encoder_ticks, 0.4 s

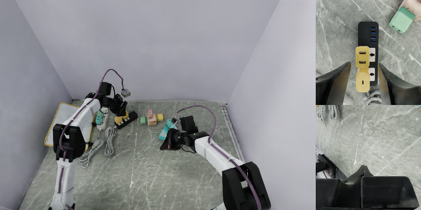R joints 18 92 59 -20 -36 24, 313 -89 131, 29 71 -65, 22 -71 -67, 0. L joints -10 140 129 -45 27 31, 565 156 105, 43 -52 -74, -75 -66 3, 49. Camera -61 -64 864, 67 0 -74, 1 -100 1
2252,3095,2716,1821,1640,2319,0,1938,3636,3516,1539,2351,2404,49

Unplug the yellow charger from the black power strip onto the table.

2254,3090,2733,1827,1621,2323,0,1935,3636,3518,1557,2352,2399,48
